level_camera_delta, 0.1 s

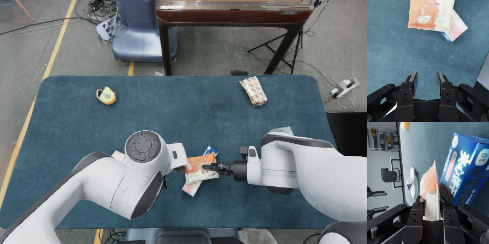R 96 792 138, -90 42 15, 41 91 -7, 16. L -76 708 110, 0 100 0, 27 0 -96, 32. Camera 874, 0 92 39, 100 0 0

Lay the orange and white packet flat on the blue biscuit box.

R501502501499500500512 L500500500500500500499
